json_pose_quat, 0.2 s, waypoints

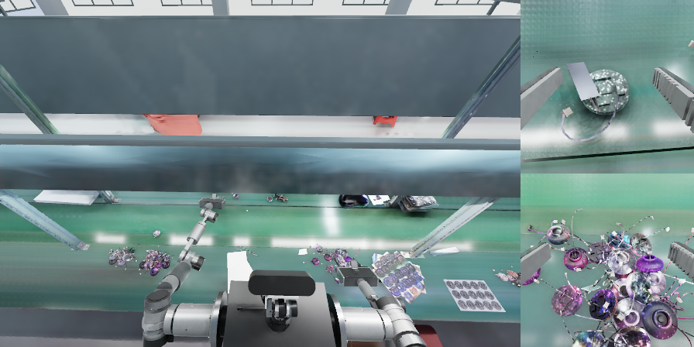R 316 -399 118, 79 0 -62, 1 -100 1, 92. L 786 379 38, 81 -6 -59, -8 -100 0, 70. Camera -97 44 1202, 70 2 -72, 2 -100 0
{"right": {"position": [0.316, -0.399, 0.118], "rotation": [0.004, 0.899, 0.009, 0.438], "gripper": 0.092}, "left": {"position": [0.786, 0.379, 0.038], "rotation": [0.019, 0.890, -0.034, 0.455], "gripper": 0.070}}

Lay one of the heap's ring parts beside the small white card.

{"left": {"position": [0.784, 0.380, 0.044], "rotation": [0.017, 0.891, -0.037, 0.453]}}
